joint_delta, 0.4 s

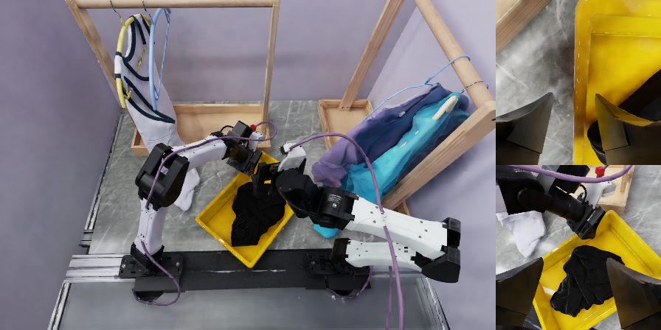R joints 66 58 53 -25 40 34, 204 -65 268, 86 36 -37, 29 -93 -23, 87. L joints -39 120 86 -29 9 -4, 351 -3 42, 25 -40 -88, -61 -77 18, 57. Camera -176 7 952, 52 -2 -86, -2 -100 1

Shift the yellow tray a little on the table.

L495505520503503505499
